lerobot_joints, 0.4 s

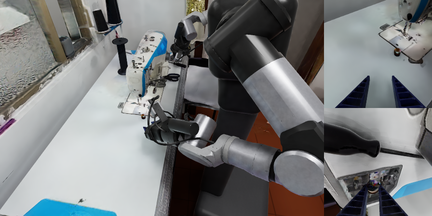R joints -33 -74 53 -89 -41 52 -150, 404 -501 12, 33 -26 -91, 93 26 26, 20. L joints 42 38 -12 -131 43 11 116, 254 200 79, 80 -38 -47, -43 -90 0, 40. Camera -20 658 652, 31 -67 -67, -91 -41 -1
{"right_j1.pos": -32.7, "right_j2.pos": -73.6, "right_j3.pos": 52.9, "right_j4.pos": -88.8, "right_j5.pos": -40.9, "right_j6.pos": 51.6, "right_j7.pos": -150.1, "right_grip.pos": 19, "left_j1.pos": 42.2, "left_j2.pos": 37.6, "left_j3.pos": -12.3, "left_j4.pos": -131.2, "left_j5.pos": 43.5, "left_j6.pos": 11.1, "left_j7.pos": 115.8, "left_grip.pos": 38}

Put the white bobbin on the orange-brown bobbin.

{"right_j1.pos": -30.6, "right_j2.pos": -84.8, "right_j3.pos": 53.9, "right_j4.pos": -109.1, "right_j5.pos": -43.8, "right_j6.pos": 50.6, "right_j7.pos": -134.3, "right_grip.pos": 9, "left_j1.pos": 42.2, "left_j2.pos": 37.6, "left_j3.pos": -12.3, "left_j4.pos": -131.2, "left_j5.pos": 43.5, "left_j6.pos": 11.1, "left_j7.pos": 115.8, "left_grip.pos": 39}
